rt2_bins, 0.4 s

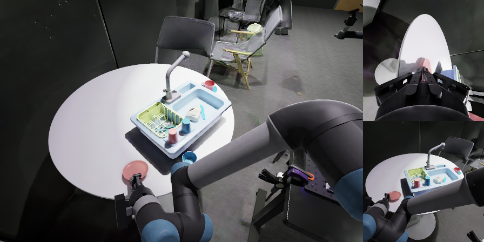R 712 424 32, 72 -42 -54, 29 -53 80, 3. Camera 436 586 658, 30 -60 -74, -89 -45 0

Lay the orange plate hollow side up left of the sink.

0 128 128 128 128 128 126 198
